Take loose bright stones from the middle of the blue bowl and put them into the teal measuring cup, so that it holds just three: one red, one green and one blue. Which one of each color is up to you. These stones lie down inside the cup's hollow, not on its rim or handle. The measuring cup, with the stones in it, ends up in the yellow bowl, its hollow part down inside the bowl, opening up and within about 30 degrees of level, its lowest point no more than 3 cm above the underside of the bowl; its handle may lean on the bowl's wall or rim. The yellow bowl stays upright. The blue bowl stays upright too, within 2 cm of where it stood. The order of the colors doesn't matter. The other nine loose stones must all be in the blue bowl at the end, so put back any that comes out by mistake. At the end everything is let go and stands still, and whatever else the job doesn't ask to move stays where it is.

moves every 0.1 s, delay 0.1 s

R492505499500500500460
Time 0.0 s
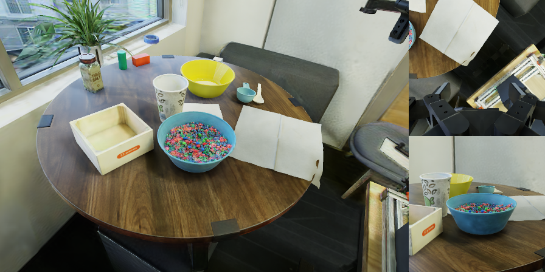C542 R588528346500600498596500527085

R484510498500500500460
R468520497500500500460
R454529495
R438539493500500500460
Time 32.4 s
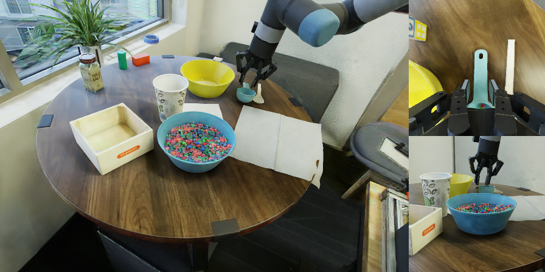C542 R545596427489599513597514480030

R500509500
R500505500
R500502500
hold
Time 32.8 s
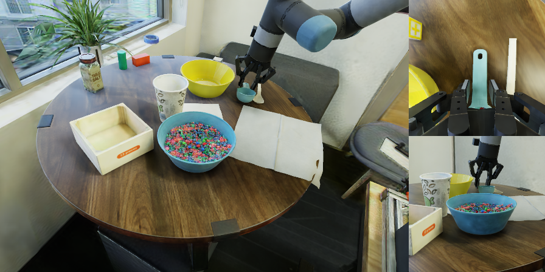C542 R545599427489599513597514480030

R500500500500499500470
R500499500500499500470
R500499500500499500470
hold
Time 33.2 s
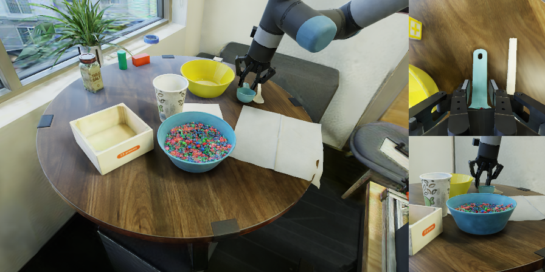C542 R545599427488599513597514480026

R500499500500500500479
R500499500500500500479
R500491500500500500479
R500484500
R500470500504500499490
R500457501508500499490
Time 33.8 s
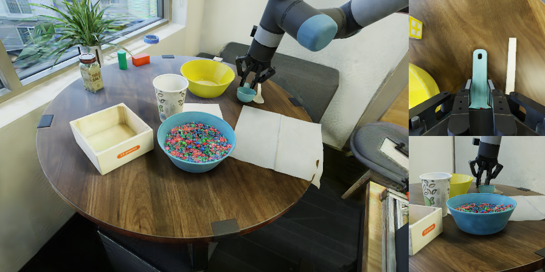C542 R545598426489599512597514480022

R499444502513500498490
R499435501516500498490
R493436501516500497490
R486440501516500498490
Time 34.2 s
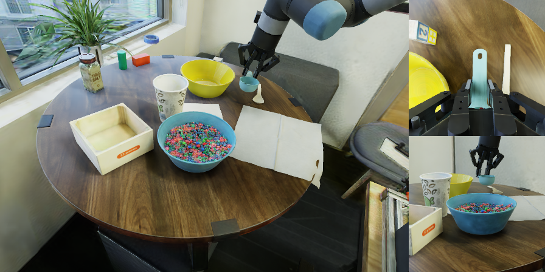C542 R545586427490597521597514482022

R470453503515500498490
R456464504514500498490
R441474506514500498490
R430481506515500498490
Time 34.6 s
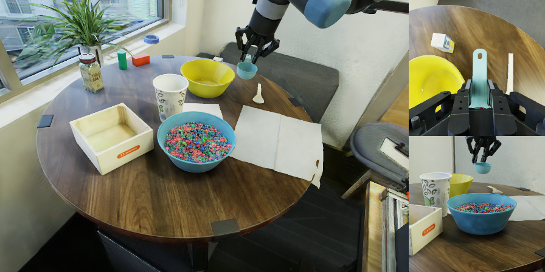C542 R540575427492594532598514483022

R428488506514500498490
R429492506514500498490
R438500504513500498490
R448506503512500498490
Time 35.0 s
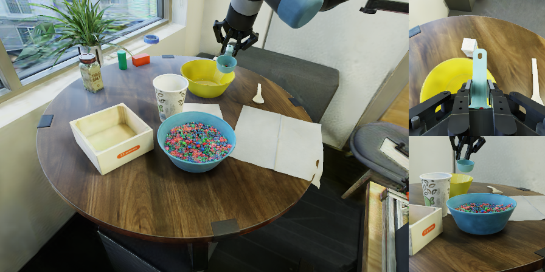C542 R524572429494590543598514485022

R463510502510500499490
R475512501509500499490
R485510501506500500490
R491506500504500500490
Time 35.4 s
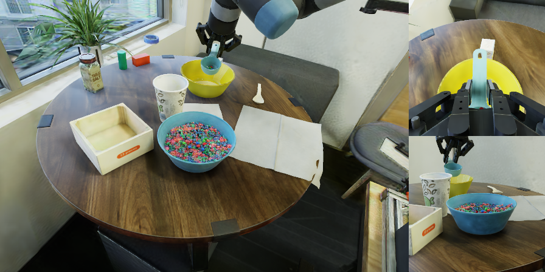C542 R514574430495586550598513486022

R495503500
R497501500
R498500500
R498500500
